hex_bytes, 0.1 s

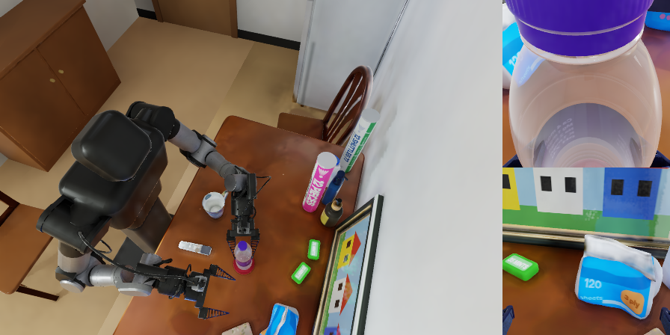R -78 1079 152, 96 24 -16, -17 1 -99, 103. L -35 1131 296, 2 41 -91, -100 0 -2, 61. Camera 1266, 0 85 52, 100 1 0

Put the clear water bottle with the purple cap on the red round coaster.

8008008008008008000007DE80B81A8008008008FF
